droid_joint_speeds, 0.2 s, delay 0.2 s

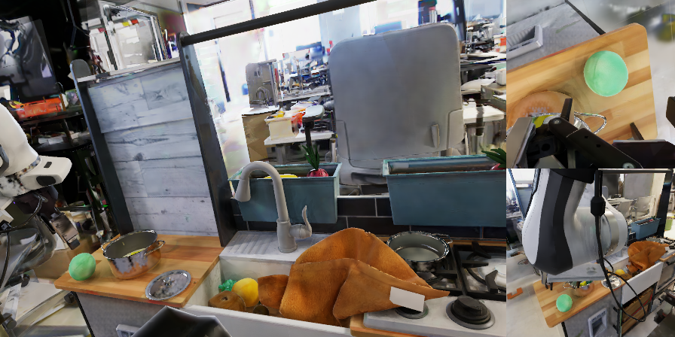R joints 43 50 -11 -106 34 171 22, 598 342 120, 27 16 -95, 27 94 23, 89. Camera 171 -366 420, 86 41 -30, 37 -91 -18

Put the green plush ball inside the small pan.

[0.01, 0.02, 0.00, 0.01, 0.01, 0.02, -0.02, 0.00]
